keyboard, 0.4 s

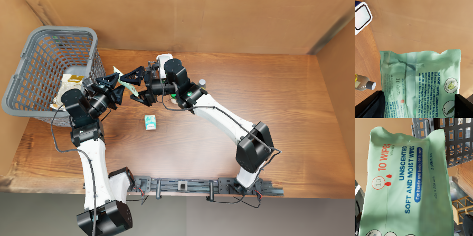R -167 595 348, -99 13 1, 13 98 -17, 96. L -205 601 380, 47 17 87, -5 -98 22, 61. Camera 943, 1 93 37, 100 -1 0

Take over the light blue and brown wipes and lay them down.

R> x17 L> x5
